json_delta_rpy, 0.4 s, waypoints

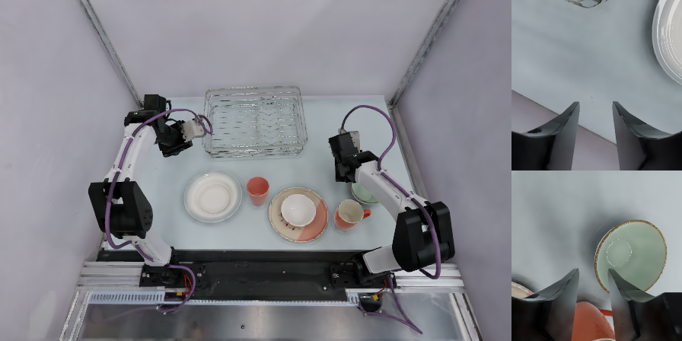R 311 -289 113, 52 -34 -78, -16 -94 30, 33. L 389 310 176, 39 -22 -89, -89 -34 -30, 37. Camera -176 11 955, 52 2 -86, 1 -100 -2

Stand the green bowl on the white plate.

{"right": {"position": {"x": -3.6, "y": -20.7, "z": -56.6}, "rotation": {"roll": -0.2, "pitch": 0.2, "yaw": 0.6}, "grip": 0.38}, "left": {"rotation": {"roll": -0.1, "pitch": 0.0, "yaw": -0.1}}}
